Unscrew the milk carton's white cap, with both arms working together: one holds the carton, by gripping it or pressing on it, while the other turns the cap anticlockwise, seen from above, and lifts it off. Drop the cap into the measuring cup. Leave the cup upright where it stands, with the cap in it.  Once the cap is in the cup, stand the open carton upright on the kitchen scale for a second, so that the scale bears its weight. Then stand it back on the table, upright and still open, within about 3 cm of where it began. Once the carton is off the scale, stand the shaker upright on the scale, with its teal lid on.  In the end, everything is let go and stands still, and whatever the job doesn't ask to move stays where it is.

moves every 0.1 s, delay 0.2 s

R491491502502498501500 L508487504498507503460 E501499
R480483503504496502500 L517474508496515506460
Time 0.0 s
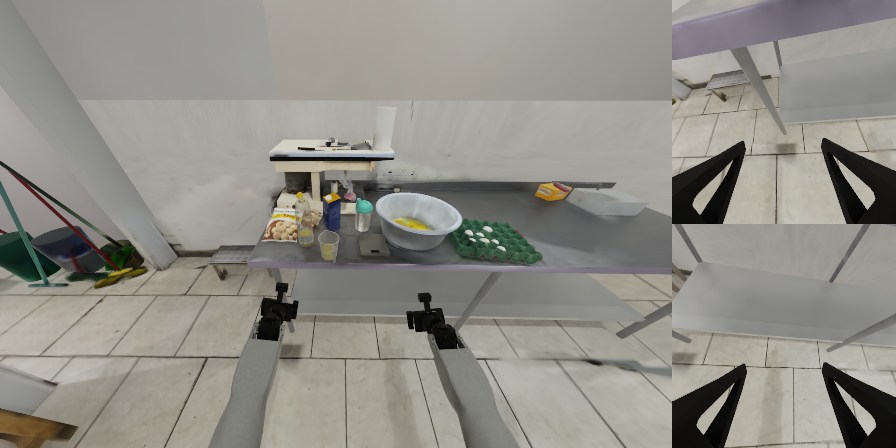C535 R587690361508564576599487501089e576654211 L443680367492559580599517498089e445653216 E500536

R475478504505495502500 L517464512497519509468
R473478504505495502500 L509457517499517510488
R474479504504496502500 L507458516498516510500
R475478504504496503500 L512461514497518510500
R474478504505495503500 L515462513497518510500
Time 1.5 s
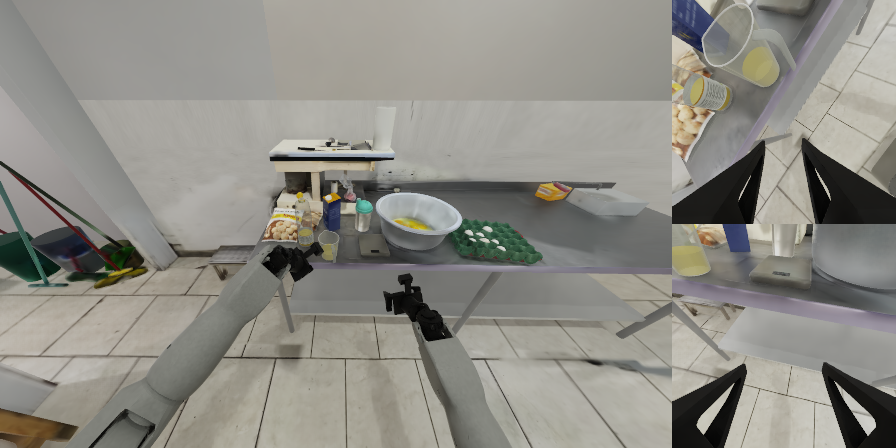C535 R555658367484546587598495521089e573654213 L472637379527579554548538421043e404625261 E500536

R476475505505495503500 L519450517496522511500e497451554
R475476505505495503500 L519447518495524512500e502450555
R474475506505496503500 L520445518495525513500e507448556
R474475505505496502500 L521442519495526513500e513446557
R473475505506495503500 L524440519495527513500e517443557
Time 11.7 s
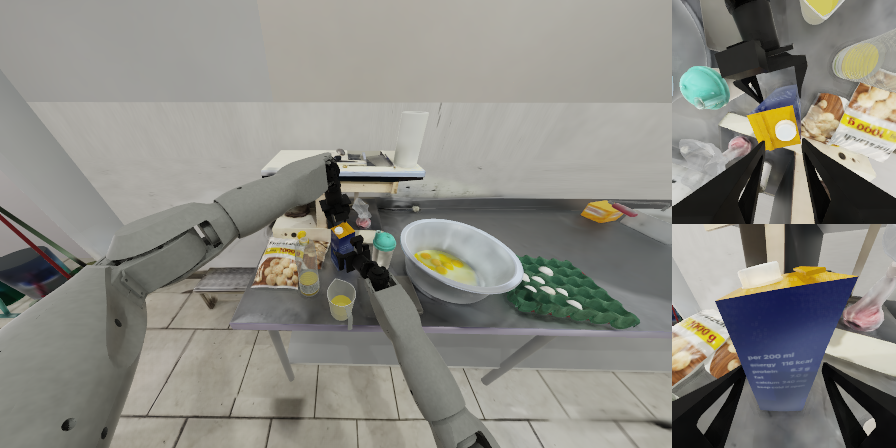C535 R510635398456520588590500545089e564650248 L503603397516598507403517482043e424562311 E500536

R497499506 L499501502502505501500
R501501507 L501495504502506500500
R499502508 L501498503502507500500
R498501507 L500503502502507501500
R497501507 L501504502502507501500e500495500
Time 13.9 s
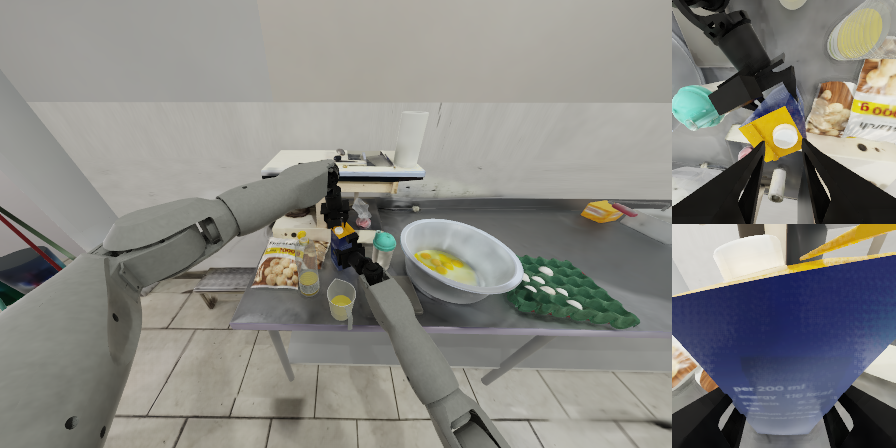C535 R507637403456520588589500545066e566647254 L503608398515599507401515501043e425560312 E500536

R500500500500500500460e506499502 L502510501
Re507499502 L503511501
L502509500e501499500
L502506499e499497500
L500503499
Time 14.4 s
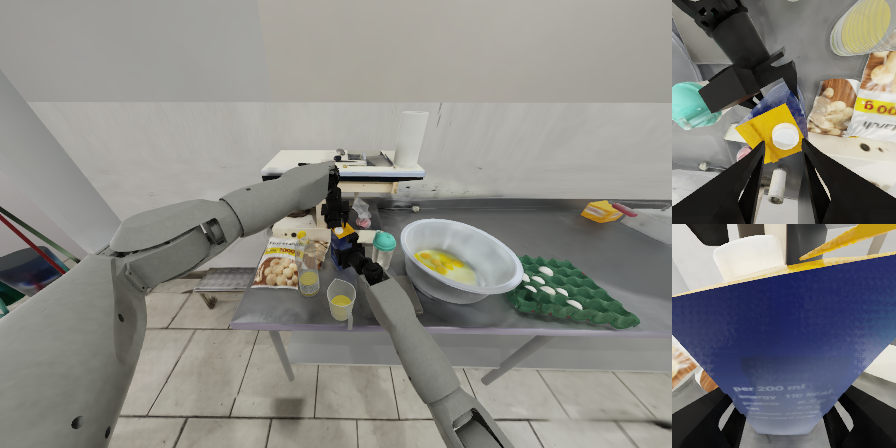C535 R507637403456520588589500545066e567647254 L504611399516598507401516501043e426560312 E500536

hold
L501498500
hold
hold
hold
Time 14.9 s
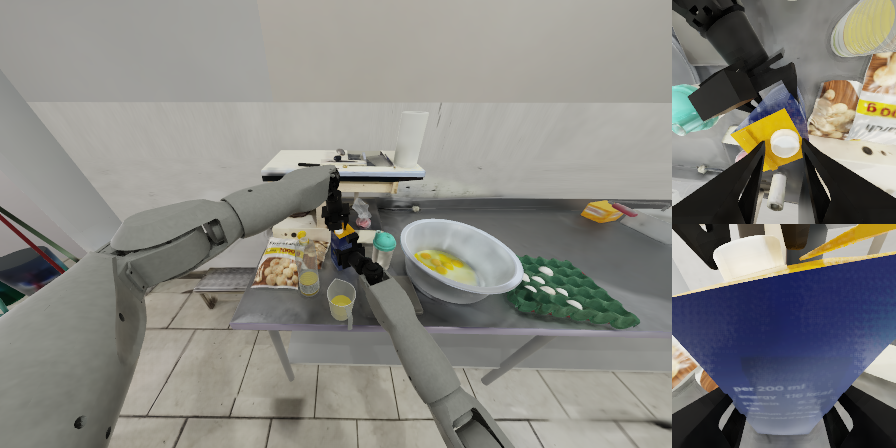C535 R507637403456520588589500545066e567647254 L504613399515599507401515502043e426560312 E500536

L499501500500500500477
L499502499500500500477
L500502499500500499488
L500501500500500499489
L501500500500500499489
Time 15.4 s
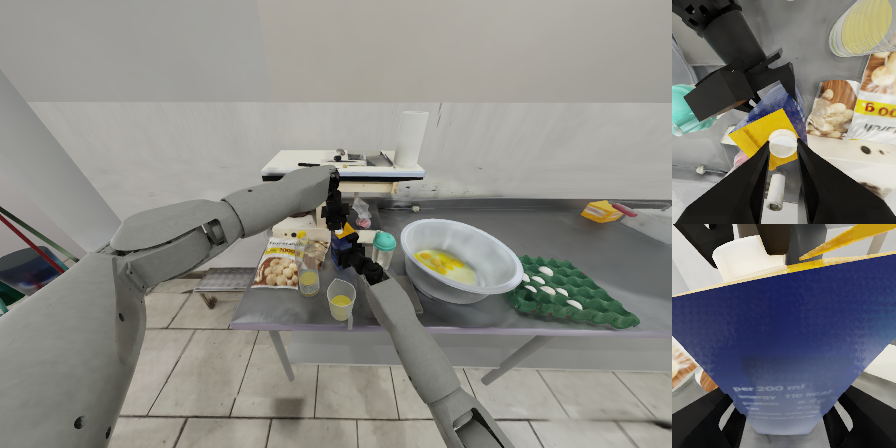C535 R507637403456520588589500545066e567647254 L503613399514599507401514502031e426560312 E500536

L501500500500500499489
L500500500497480498490
L501500500494460496490
L501500500492450496490
L500500500492447496490
L500499500492445496490
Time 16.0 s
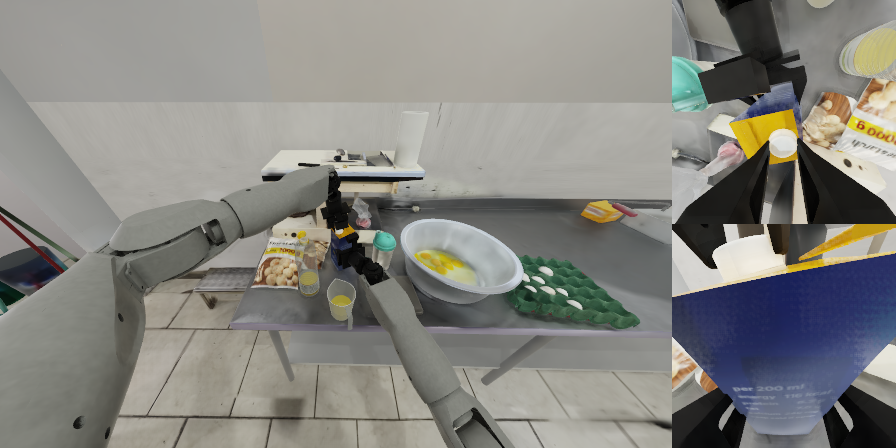C535 R507637403456520588589500545066e567647254 L503613399515599507409516463031e426560312 E500536

L500500500491442495490
L500500500491439495490
L500500500490436495490
L500500500489433495490
L499500499489430495490
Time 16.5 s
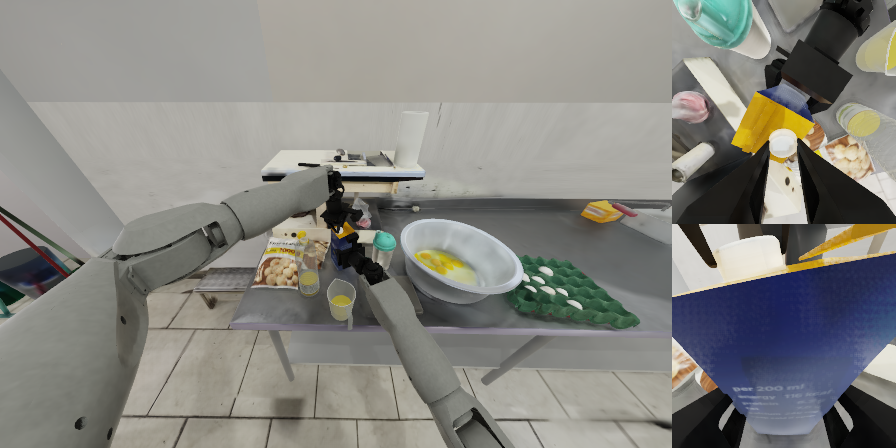C535 R507637403456520588589500545066e567647254 L504612399515599508460513409031e426562312 E500536

L498492498492448496490
L497484498494466497490e497497499
L494467495498487495490
L493455493502505492490
L491460483504509492490
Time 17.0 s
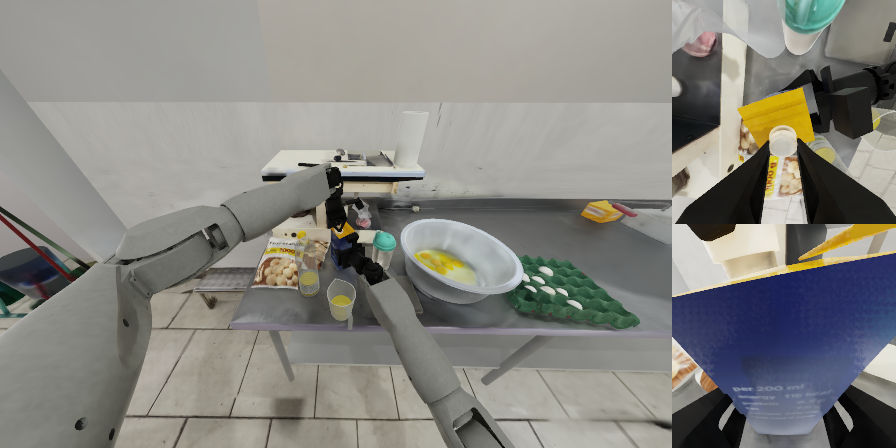C535 R507637403456520588589500545066e567647254 L504608399516598508517505402031e424563311 E500536

L491475473503507494490
L494488468501506495490
L496500465499505497490
L497503462500504497490e472503484
L499502460500504497490e472503483
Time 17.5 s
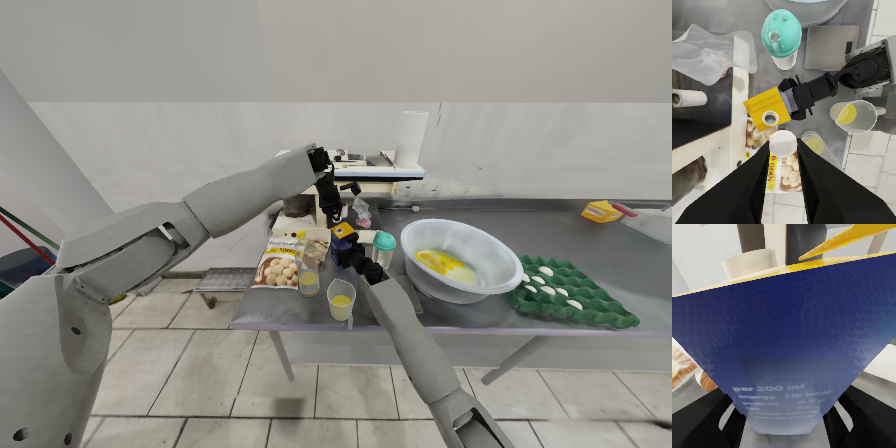C535 R507637403456520588589500545066e567647254 L501593388529595511505510401031e411561306 E500536

L496500461500504497490
L496500462501504497490
L496502462501504497490
L497504459500505497490
L498503460500504497490
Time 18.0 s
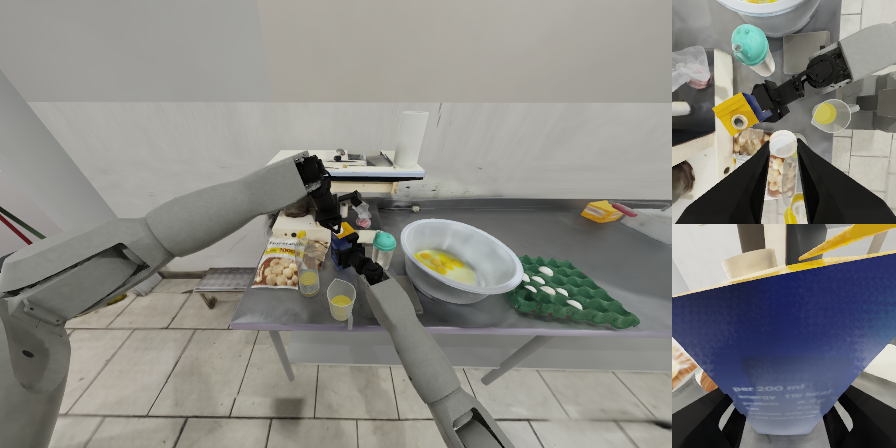C535 R507637403456520588589500545066e567647254 L502592369535593511498512401031e399564298 E500536

L498502460500504497490
L498509462500504497490
L499517463500504497490
L499522465499504497490e483510481
L501530473499504498490e487511485
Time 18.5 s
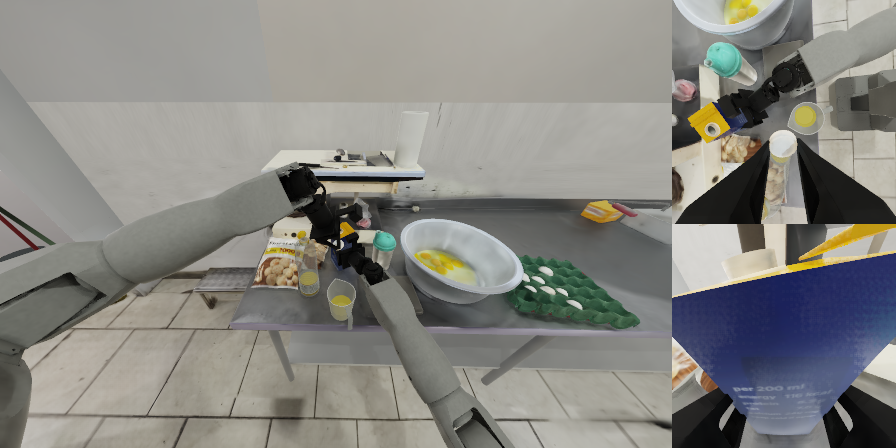C535 R507637403456520588589500545065e567647254 L502593352541590512492516402031e391569290 E500536

L501535482499503499490
L503536487500503499490
L504539491
L503540495499502499490
L503538497
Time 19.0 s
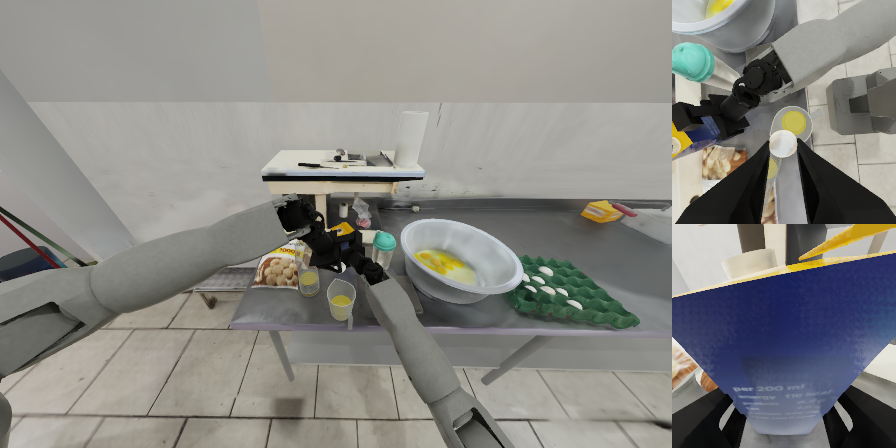C535 R507637403456520588589500545065e567647254 L504608343545589509488517402031e387575285 E500535

L502527498
L503521498
L503519499
L502518499500501499490
L502516499e500501499
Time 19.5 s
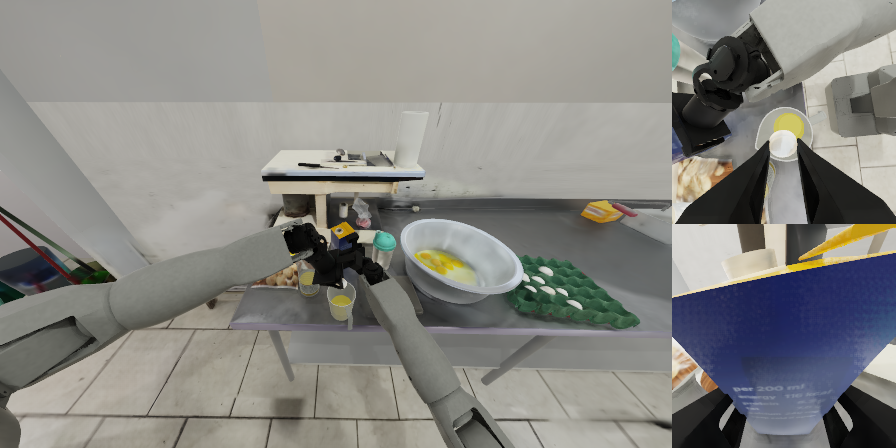C535 R507637403456520588589500545065e567647254 L505621343545589508487516402031e387582283 E500535

L501515498e500499500
L500512498
L501504501
L501506501
L501508499
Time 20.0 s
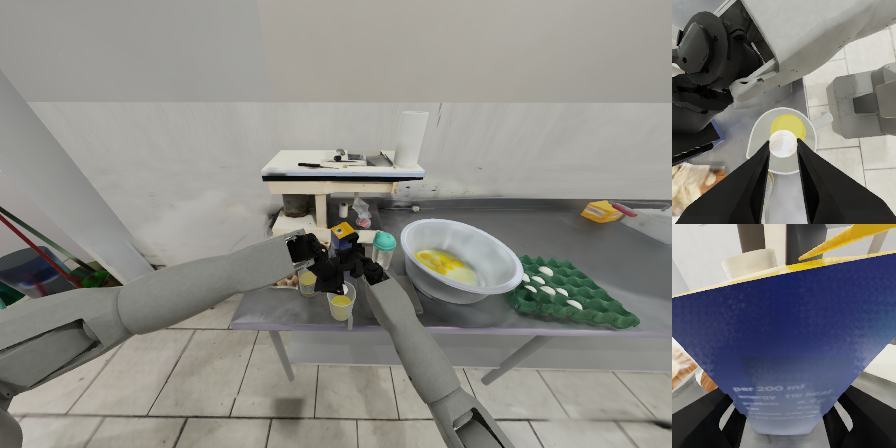C535 R507637403456520588589500545065e567647254 L505628343546589508487516402031e387583282 E500535

L501508499
L501506498
L501504498
L501502498
L501502499
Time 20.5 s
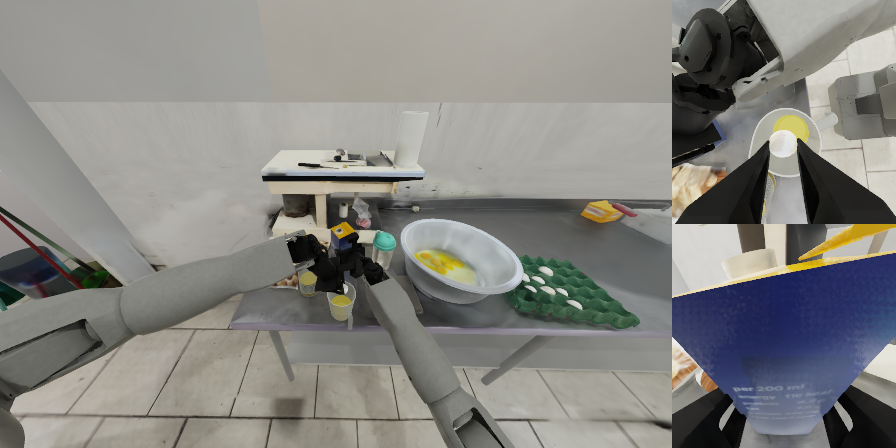C535 R507637403456520587589500545065e567647254 L506629343546588509487517402031e388583282 E500535

L500502499
hold
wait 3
L500500500500501500515
L500500500500501500515
L500500500500500500512
